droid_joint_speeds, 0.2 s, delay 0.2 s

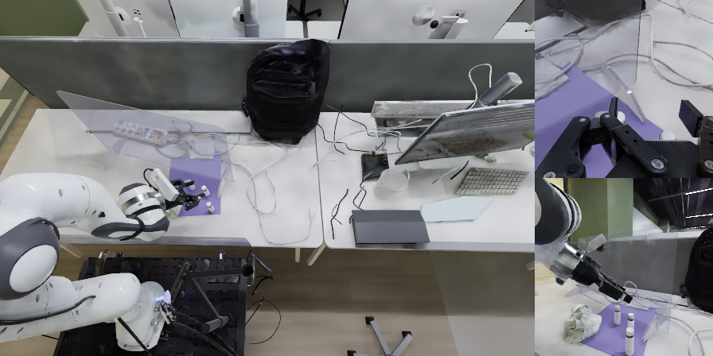R joints 12 -3 -25 -161 -133 140 -19, 418 -167 169, 57 -60 -56, -73 -68 -1, 71. Camera 5 -464 1106, 44 1 -90, 1 -100 -1

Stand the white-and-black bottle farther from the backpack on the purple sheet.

[-0.01, 0.00, 0.01, 0.00, -0.01, 0.00, 0.00, 0.20]
